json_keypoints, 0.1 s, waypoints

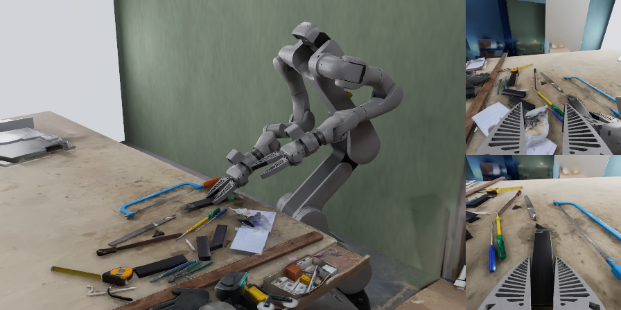R 461 99 17, 81 18 -56, 21 -98 0, 44. L 334 268 183, 92 2 -39, 2 -100 0, 75. Camera 974 1751 835, -32 -88 -34, -94 34 0
{"right": {"points": [363.9, 77.0, 84.2, 454.1, 129.7, 17.1, 467.8, 67.3, 16.8]}, "left": {"points": [223.0, 265.4, 229.7, 334.7, 220.1, 183.3, 332.8, 315.3, 183.5]}}

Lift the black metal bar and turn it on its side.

{"right": {"points": [363.6, 76.7, 84.3, 458.5, 108.3, 17.3, 462.9, 88.8, 17.3]}, "left": {"points": [223.0, 265.4, 229.7, 334.7, 220.5, 183.3, 332.8, 315.0, 183.5]}}
